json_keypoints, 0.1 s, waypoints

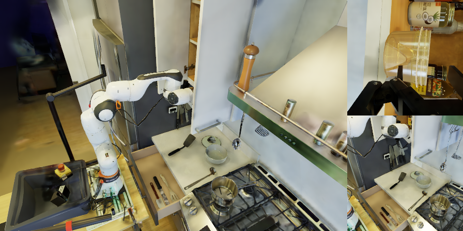R 722 -36 628, 93 27 -23, 22 7 97, 66. Camera -19 -980 1290, 36 72 -59, 89 -45 0
{"arm": {"points": [610.4, -69.0, 655.9, 712.7, -39.2, 586.0, 732.0, -33.3, 669.9]}}

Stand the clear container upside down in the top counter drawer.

{"arm": {"points": [599.5, -68.2, 610.2, 712.6, -38.2, 550.2, 717.8, -36.0, 657.7]}}
